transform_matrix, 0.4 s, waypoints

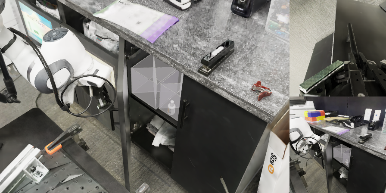R 538 231 233, 29 -18 -94, 51 86 0, 13. Camera 122 -360 1052, 48 48 -73, 71 -70 0
matrix: -0.808 0.511 0.294 0.538 0.480 0.860 -0.175 0.231 -0.342 -0.001 -0.940 0.233; gripper: 0.013

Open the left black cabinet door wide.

matrix: -0.762 0.599 0.247 0.513 0.570 0.801 -0.184 0.272 -0.308 0.000 -0.951 0.233; gripper: 0.000
